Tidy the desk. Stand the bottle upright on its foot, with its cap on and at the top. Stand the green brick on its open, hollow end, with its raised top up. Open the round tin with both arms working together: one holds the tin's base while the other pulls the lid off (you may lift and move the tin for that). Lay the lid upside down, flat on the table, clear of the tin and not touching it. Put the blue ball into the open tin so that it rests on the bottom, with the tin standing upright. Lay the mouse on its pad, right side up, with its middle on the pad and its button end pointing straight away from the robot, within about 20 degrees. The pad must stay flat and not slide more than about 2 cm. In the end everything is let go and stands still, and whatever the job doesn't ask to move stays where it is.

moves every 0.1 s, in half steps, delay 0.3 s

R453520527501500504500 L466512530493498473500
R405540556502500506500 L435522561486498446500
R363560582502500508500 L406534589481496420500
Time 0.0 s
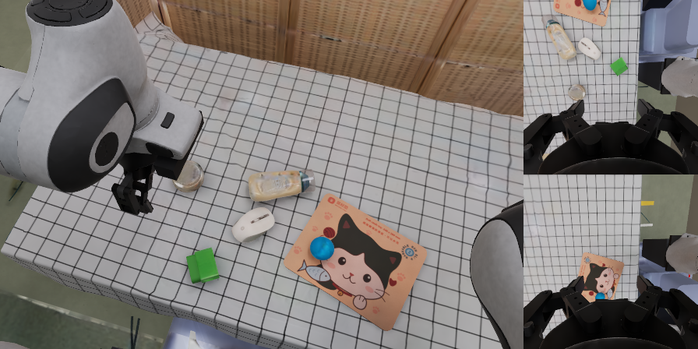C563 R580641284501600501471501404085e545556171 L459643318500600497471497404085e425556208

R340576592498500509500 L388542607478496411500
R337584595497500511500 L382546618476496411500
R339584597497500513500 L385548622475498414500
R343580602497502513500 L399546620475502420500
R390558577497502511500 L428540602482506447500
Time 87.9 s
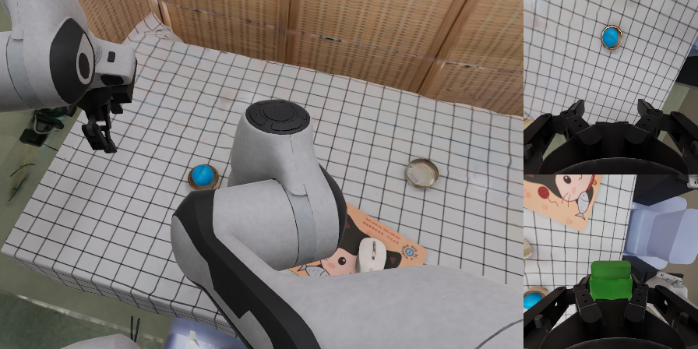C563 R492668295485597480480477405058e548549215 L427663356501600497506497400085e439548251

R506546492428608494490
R503550497426602493490
R501552502419592491490
R496552507414584490490
R493556512406574490490
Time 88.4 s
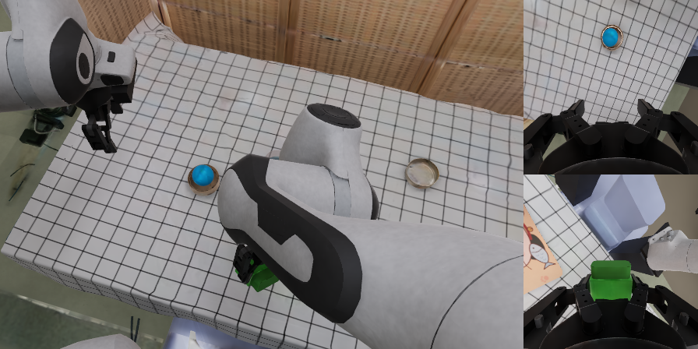C563 R498674292473590465425457449058e548550221 L427663356501600497506497400085e439548251

R492562517398568492490
R491568521395564493490
R492574525393562495490
R493578527402554497490
R491580527411548499490
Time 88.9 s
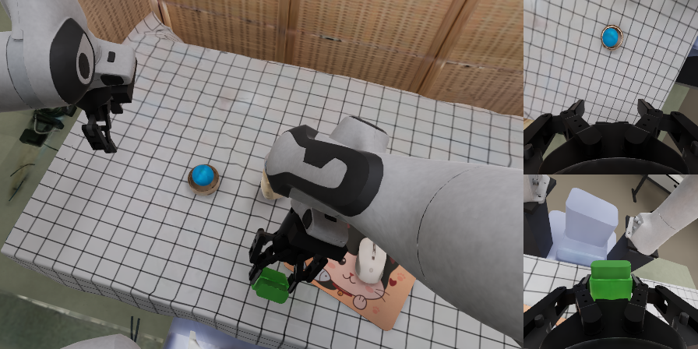C563 R502685287455566439411463526058e550558243 L427663356501600497506497400085e439548251

R489578530430538502490
R485572531445530502490
R484562531466518505490
R482552532481512507490e482578550
R482530532492506508490e480552532
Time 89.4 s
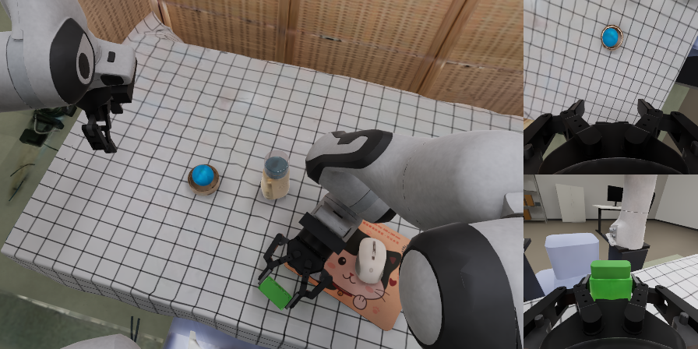C563 R505699286437532429424495565058e554577267 L427663356501600497506497400085e439548251

R483514529496504507490
R482504527500502506490
R484498525500504508490
R484498525500504508490
R485500523498504509490
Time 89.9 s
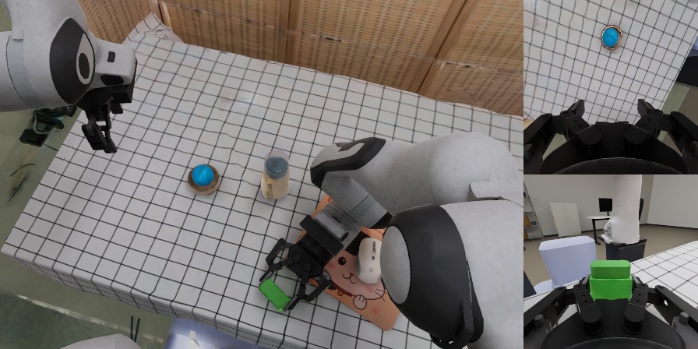C563 R505707286434525430428503569058e554587274 L427663356501600497506497400085e439548251

R488502518500502506490
R492506510
R497506505
R500504500
hold
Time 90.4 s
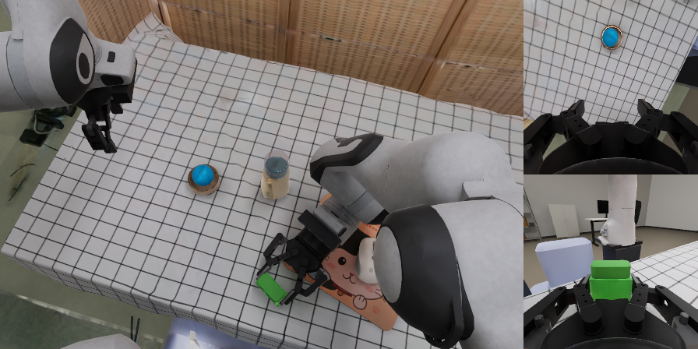C563 R503707289432523430429502570058e553588275 L427663356501600497506497400085e439548251

hold
hold
hold
hold
hold
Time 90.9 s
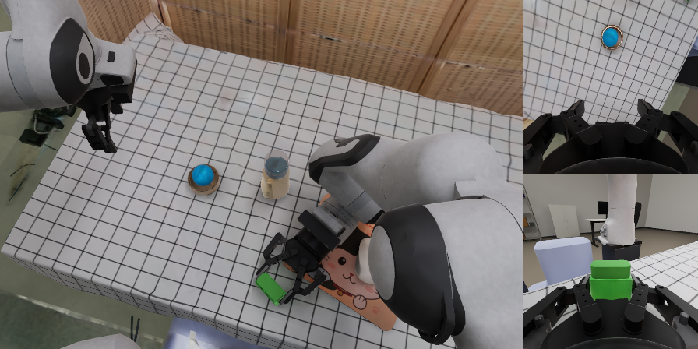C563 R503708290432522430429501570058e552590275 L427663356501600497506497400085e439548251

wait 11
R499500498500500500527
R501500498500500500527
R502500499500500500527
R502498501500500500519
R517486516500500500510
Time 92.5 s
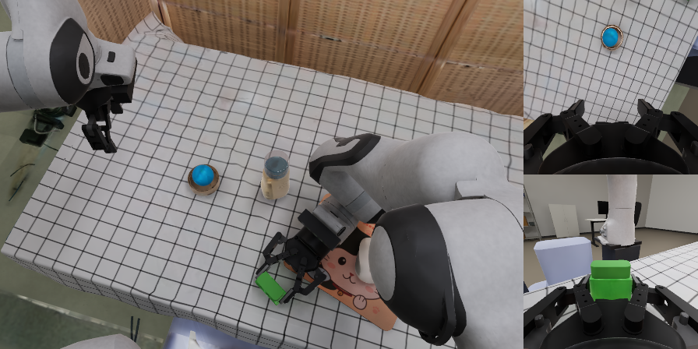C563 R503707290432523430429501570062e552589275 L427663356501600497506497400085e439548251

R531474531e497496497
R554456541509498502500e503478487
R571444549519494501500
R586432541540484504500
R595422529557476505500
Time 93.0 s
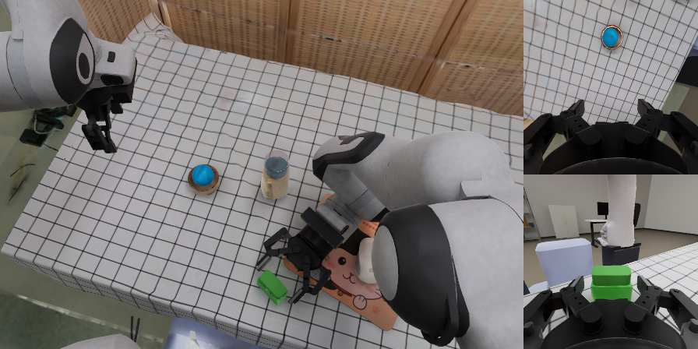C563 R505705291431522431429500571085e553588274 L427663356501600497506497400085e439548251

R601410506577466510500
R608404486592460513500
R612404470603450512500
R613402459606444509500
R612400456605436507500
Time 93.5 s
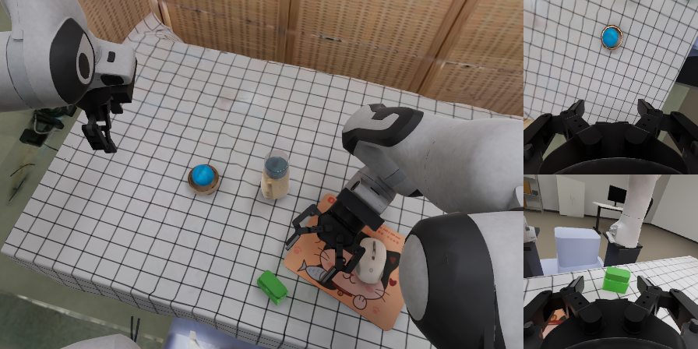C563 R521692298436538433424476560085e555576265 L427663356501600497506497400085e439548251

R612400456603432506500
R613402458598424503500
R613402459595420500500
R614404461590414495500
R613404466584410490500
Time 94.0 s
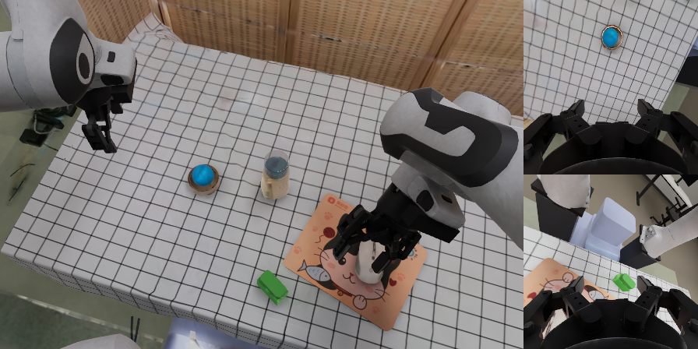C563 R542673294454572448415448503085e558554234 L427663356501600497506497400085e439548251

R612402468578406483500
R610402471575402478500
R611402473571400471500
R609402475568400467500
R574432482550430476500
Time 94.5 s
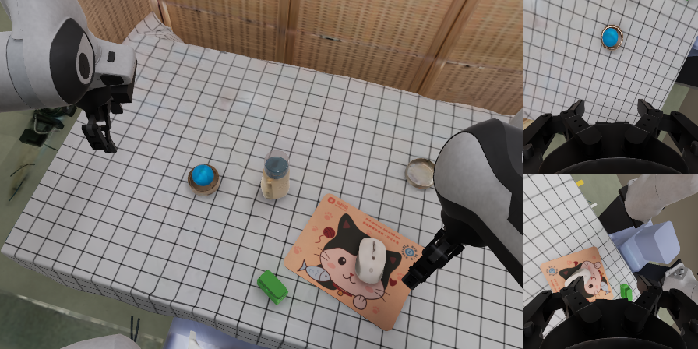C563 R564654288479594472432465435085e559549196 L427663356501600497506497400085e439548251

R541462489531458485500
R516488498516480492500
R511502510509488494500
R510506516505492495500
R511502518505494495500
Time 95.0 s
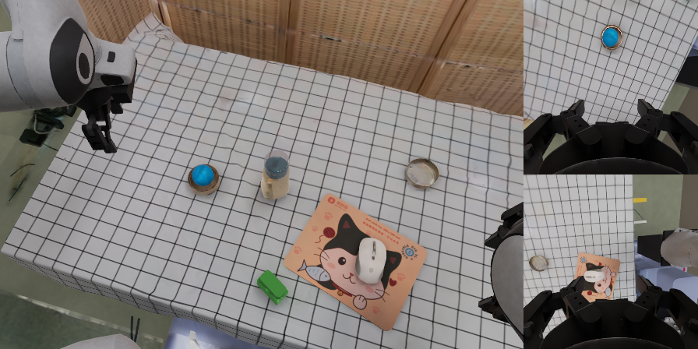C563 R578640283499600498467497406085e559556168 L427663356501600497506497400085e439548251

R510500514
R507500511
R503500505
R501498504
hold
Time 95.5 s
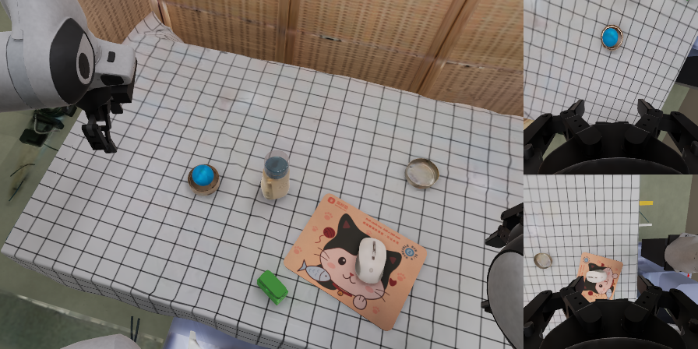C563 R579640283501600501471501404085e559557166 L427663356501600497506497400085e439548251

hold
R499496502
R499496502
R499496502
R501496502
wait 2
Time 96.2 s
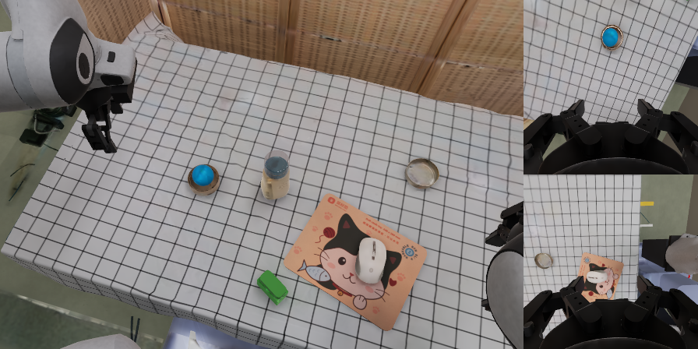C563 R580640284502600501471501404085e559557166 L427663356501600497506497400085e439548251

hold
hold
hold
hold
hold
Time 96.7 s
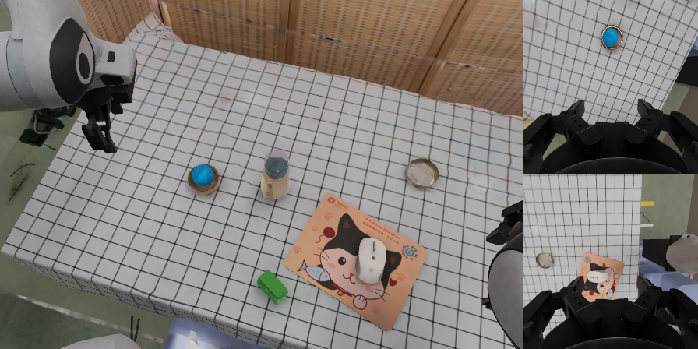C563 R580640284501600501471502404085e560557166 L427663356501600497506497400085e439548251

hold
hold
hold
hold
hold
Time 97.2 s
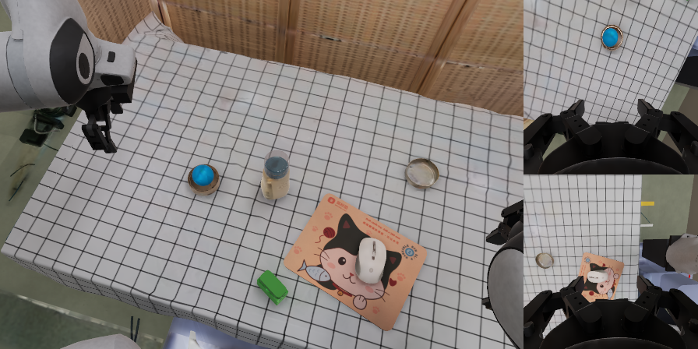C563 R580640284501600501471501404085e560557166 L427663356501600497506497400085e439548251

hold
hold
hold
hold
hold
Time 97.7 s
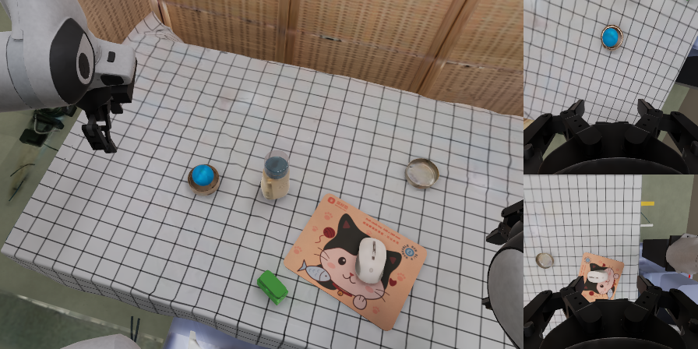C563 R580640284502600501471502404085e560557166 L427663356501600497506497400085e439548251

done
